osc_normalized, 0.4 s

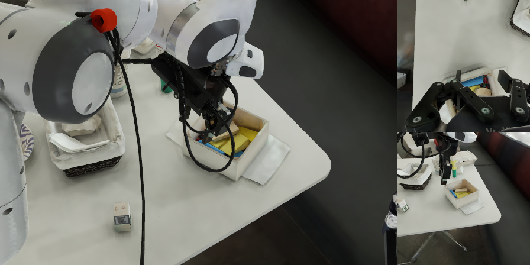R 449 -316 131, -9 20 -97, 84 53 3, 67. Camera -386 -210 1163, 62 -8 -78, -13 -99 0

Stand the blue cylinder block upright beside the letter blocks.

[0.084, -0.107, -0.017, 0.009, 0.002, 0.111, -0.54]
